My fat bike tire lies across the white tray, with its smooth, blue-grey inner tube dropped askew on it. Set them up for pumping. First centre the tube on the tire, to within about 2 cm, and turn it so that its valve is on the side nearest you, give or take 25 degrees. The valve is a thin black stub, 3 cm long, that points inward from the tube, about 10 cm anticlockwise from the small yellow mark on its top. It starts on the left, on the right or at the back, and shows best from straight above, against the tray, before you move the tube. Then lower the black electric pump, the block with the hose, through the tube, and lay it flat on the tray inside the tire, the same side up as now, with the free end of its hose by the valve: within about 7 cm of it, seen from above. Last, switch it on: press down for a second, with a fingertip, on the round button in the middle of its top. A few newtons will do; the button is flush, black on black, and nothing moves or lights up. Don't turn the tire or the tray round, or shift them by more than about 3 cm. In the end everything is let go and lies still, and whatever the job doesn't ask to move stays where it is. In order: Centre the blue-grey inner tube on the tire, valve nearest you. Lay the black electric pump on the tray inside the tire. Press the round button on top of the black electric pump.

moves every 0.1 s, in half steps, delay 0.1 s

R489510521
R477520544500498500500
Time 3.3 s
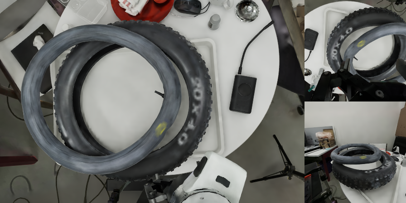C582 R502652224484598515405489472083e475568102

R466530567500492497500
R459538587499488496500
R457540597498484494500
R471528579499488496500
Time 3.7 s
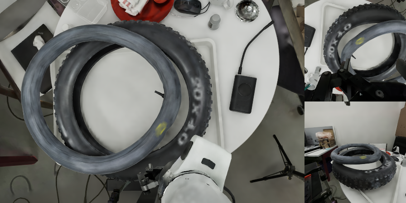C582 R496657232485598514406490467083e477566109

R474526582498484494500
R475526583499480493500
R469526592499476493500
R474522579500480494500
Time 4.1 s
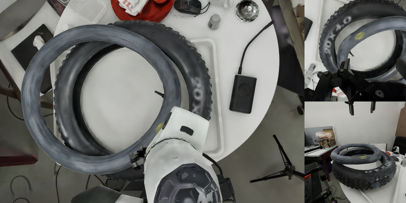C582 R492662241487599511409493460083e477563121

R471526585500478494500
R471528587500476494500
R467530596501472492500
R474524582502478493500
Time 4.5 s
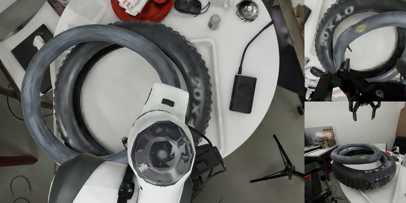C582 R487666251490599509413495450083e476562133

R471528587502476493500
R469530589502476493500
R466530597502472493500
R472524583502478493500
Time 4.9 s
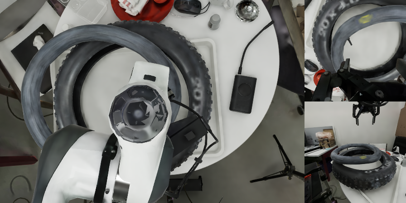C582 R482671261493599507420498441083e473563145

R469528586502478493500
R468530590502476493500
R463532597503472492500
R471524585503478495500
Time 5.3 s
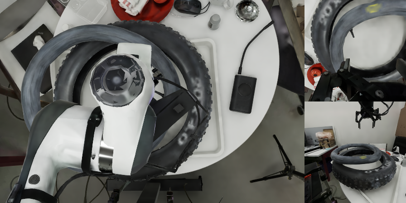C582 R478676270496600506427501432083e469565156

R468528587503478495500
R466528591505476493500
R463530600505472493500
R468526584505478493500
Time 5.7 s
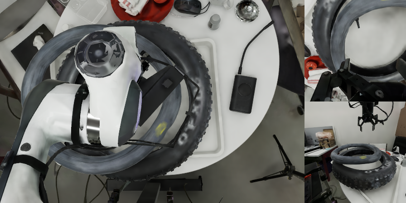C582 R473680280499600506435504424083e466569166

R468528587505476493500
R466530591505476493500
R463530600506472492500
R468524584506478495500
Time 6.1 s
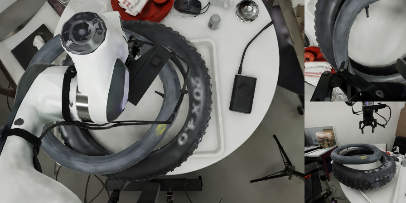C582 R468685290502600507444507417083e462574175

R468528587505476493500
R468530590506474492500
R464532598506472492500
R471524585506478492500
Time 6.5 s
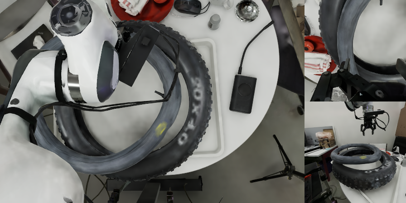C582 R462690300504600508454509412083e460580184

R472532586506478492500
R472538586506478492500
R470544593506476492500
R475536581507482493500
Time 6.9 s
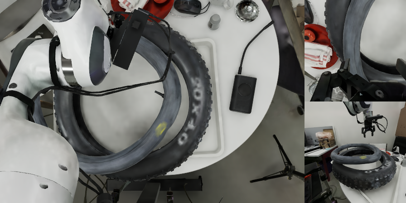C582 R458696309505599510463511408083e457587191

R478546575506486495500
R483550568504490496500
R486550563504492496500
R488546559506494498500
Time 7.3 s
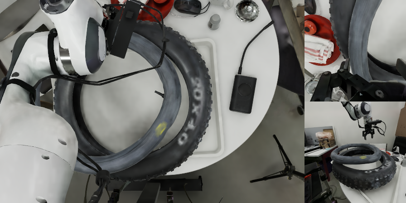C582 R454703316507599511467512406083e455595198

R491534550506494498500
R495528542504496499500
R498522534
R500518530
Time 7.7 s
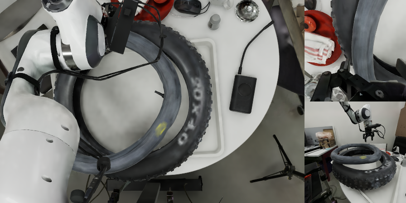C582 R453710320508599511469513406083e454601201

R501516526
R500514524
R499514523
R499514523506498500500
